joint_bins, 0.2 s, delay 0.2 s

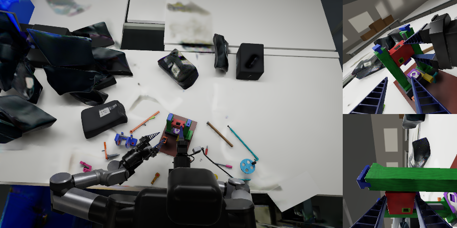R joints -30 -20 74 -104 68 82 91, 426 -14 173, 100 -4 1, 1 -1 -100, 50. L joints -25 77 -66 -126 -89 31 -23, 371 96 187, 69 -72 -11, -68 -58 -45, 45. Camera 55 48 1298, 38 0 -93, 4 -100 2

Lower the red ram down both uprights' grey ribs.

129 127 129 129 129 128 129 19 128 128 128 128 128 128 128 113
